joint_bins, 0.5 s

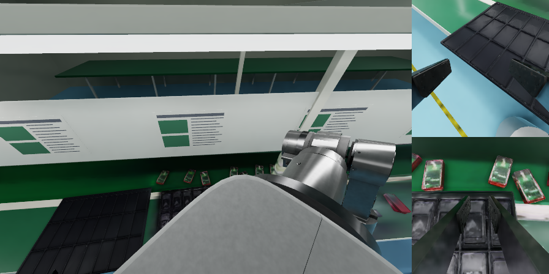R joints 70 -97 -65 -108 -7 51 16, 269 -513 84, 48 -37 -79, -61 -79 0, 28. L joints -80 -90 103 -101 16 46 -19, 548 420 98, 73 0 -69, 2 -100 1, 94. Torso joints 400. Base. Head -45 41. Camera 41 -41 942, 53 -54 -66, -71 -71 0

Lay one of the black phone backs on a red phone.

181 108 109 153 96 201 131 35 128 128 128 128 128 128 128 255 128 128 128 128 128 128
